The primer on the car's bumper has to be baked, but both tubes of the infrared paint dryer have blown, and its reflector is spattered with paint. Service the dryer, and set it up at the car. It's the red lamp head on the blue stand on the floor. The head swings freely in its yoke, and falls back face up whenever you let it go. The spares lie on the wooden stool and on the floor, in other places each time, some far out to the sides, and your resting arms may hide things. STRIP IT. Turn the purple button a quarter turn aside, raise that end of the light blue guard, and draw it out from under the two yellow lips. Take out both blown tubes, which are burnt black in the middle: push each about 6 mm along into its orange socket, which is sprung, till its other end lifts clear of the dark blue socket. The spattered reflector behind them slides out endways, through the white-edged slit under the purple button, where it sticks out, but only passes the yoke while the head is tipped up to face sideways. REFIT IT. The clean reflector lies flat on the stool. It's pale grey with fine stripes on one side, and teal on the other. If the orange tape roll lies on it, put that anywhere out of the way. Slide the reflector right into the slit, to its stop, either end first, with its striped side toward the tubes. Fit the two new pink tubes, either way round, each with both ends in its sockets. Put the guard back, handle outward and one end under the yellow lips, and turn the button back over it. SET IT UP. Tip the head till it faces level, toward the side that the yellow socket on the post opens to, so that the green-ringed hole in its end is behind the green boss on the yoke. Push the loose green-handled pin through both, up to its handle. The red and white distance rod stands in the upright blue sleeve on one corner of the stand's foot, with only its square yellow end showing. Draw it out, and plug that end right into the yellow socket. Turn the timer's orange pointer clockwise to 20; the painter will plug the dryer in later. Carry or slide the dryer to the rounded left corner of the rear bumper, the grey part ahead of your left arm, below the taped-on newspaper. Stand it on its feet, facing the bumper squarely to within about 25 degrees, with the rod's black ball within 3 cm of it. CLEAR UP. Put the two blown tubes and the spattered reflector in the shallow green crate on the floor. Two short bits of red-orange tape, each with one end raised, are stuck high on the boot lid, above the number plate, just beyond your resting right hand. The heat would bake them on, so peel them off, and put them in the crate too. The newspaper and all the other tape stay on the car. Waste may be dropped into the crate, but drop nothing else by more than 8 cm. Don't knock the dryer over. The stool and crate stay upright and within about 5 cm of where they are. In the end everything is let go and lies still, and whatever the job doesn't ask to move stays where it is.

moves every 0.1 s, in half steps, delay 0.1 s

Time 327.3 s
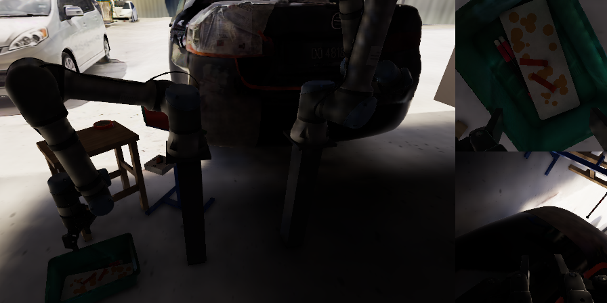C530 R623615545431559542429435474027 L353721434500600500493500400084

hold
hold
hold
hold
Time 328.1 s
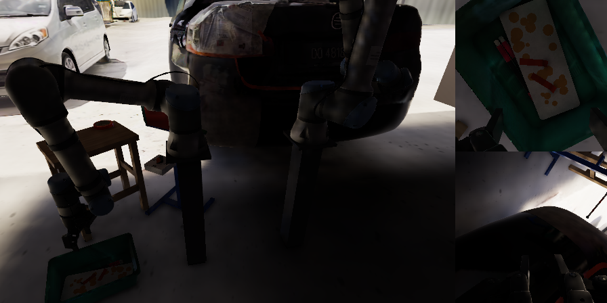C530 R623615545431559542429435474027 L353721434500600500493500400084

done
